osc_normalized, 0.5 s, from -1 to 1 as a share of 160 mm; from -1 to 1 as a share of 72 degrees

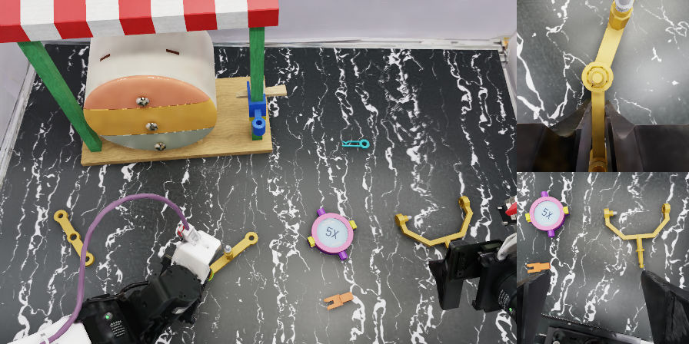R 175 -278 236, 80 17 -57, 21 -98 0, 89. L 171 125 32, 62 -34 -71, -47 -88 1, 11. Camera -7 10 853, 44 1 -90, 3 -100 0

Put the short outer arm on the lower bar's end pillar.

[0.000, 0.000, 0.000, 0.000, 0.000, 0.000, -1.00, -0.008, 0.001, 0.000, 0.000, 0.008, 0.004, 0.47]
